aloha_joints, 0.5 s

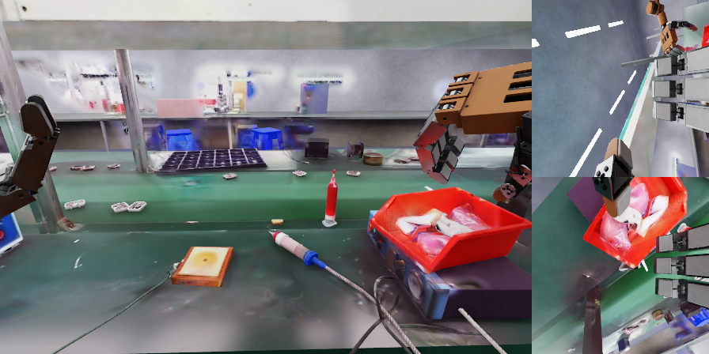R joints 91 63 -66 -95 17 -22 105, 470 -368 209, 5 -46 -89, -98 16 -14, 69, tips -131 -46 138, -172 -125 132, -148 -154 130, -123 -179 117. L joints -103 8 -153 114 -143 -87 -5, 390 354 362, 35 -27 90, -15 -96 -23, 69, tips -133 53 134, -161 132 129, -136 160 129, -111 184 117. Torso joints 205. Base. Camera 72 1 364, 94 0 -35, 0 -100 0
[-1.793, 0.135, -2.665, 1.988, -2.493, -1.526, -0.088, 0.57, -0.133, 0.053, 0.134, -0.161, 0.132, 0.129, -0.136, 0.160, 0.129, -0.111, 0.184, 0.117, 1.580, 1.108, -1.146, -1.663, 0.295, -0.392, 1.834, 0.61, -0.131, -0.046, 0.138, -0.172, -0.125, 0.132, -0.148, -0.154, 0.130, -0.123, -0.179, 0.117, 0.205, 0.000, 0.000, 0.000]

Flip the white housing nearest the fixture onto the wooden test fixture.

[-1.793, 0.135, -2.665, 1.988, -2.493, -1.526, -0.088, 0.56, -0.133, 0.053, 0.134, -0.161, 0.132, 0.129, -0.136, 0.159, 0.129, -0.110, 0.184, 0.117, 1.558, 1.110, -1.111, -1.658, 0.292, -0.365, 1.849, 0.59, -0.130, -0.045, 0.138, -0.171, -0.124, 0.132, -0.146, -0.152, 0.130, -0.122, -0.178, 0.117, 0.205, 0.000, 0.000, -0.001]
